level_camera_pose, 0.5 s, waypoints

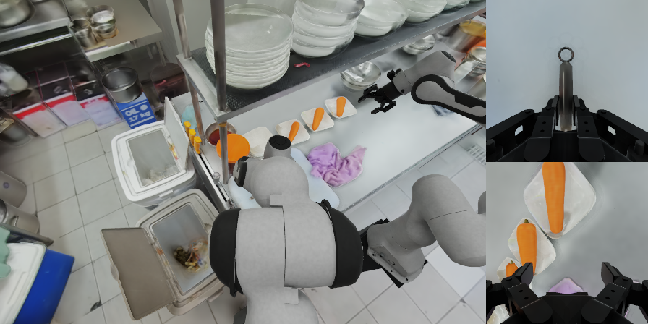R 607 775 781, -44 89 11, 82 45 -35, 85. L 129 895 408, 0 100 -2, 53 -2 -85, 16. Camera 946, 2 86 51, 100 -2 0
R652694445456589511582545465085 L532724352500600498553498415016

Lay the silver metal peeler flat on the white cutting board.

L533724353500600500552500415000
